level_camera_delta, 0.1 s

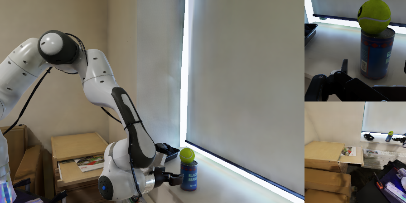R 91 392 827, 65 21 73, 75 0 -67, 90. Camera 529, 0 12 99, 100 -1 0

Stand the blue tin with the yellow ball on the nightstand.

R543522521498500501500
